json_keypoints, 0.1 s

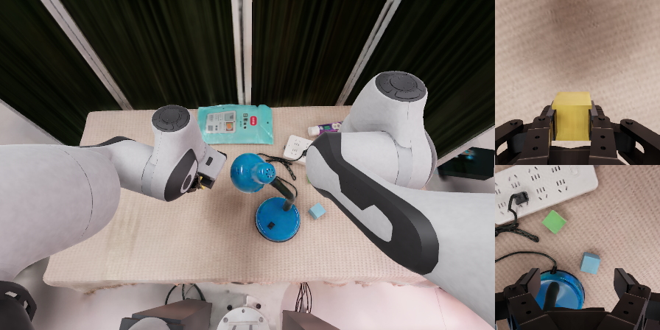R 464 -191 209, 0 0 -100, -56 -83 0, 72. L 446 175 103, 0 1 -100, -95 31 0, 25. Camera 187 -4 840, 40 6 -92, 10 -99 -2
{"right": {"points": [464.1, -190.8, 329.2, 489.9, -153.0, 209.1, 438.3, -229.1, 209.3]}, "left": {"points": [446.3, 173.1, 223.0, 424.7, 181.9, 103.1, 467.9, 167.7, 102.9]}}

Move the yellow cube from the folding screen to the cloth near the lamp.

{"right": {"points": [489.2, -186.7, 305.8, 507.7, -144.0, 186.0, 470.1, -228.0, 185.6]}, "left": {"points": [391.8, 160.2, 233.5, 381.4, 163.9, 113.6, 400.3, 157.3, 113.4]}}
